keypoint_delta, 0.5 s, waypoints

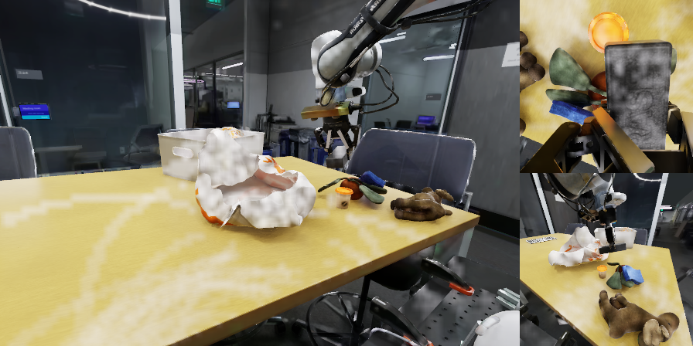R 257 152 790, 25 96 8, -79 16 59, 49. Camera 296, 1 26 96, 100 -4 0

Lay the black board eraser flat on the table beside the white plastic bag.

R371468361451512512515497465
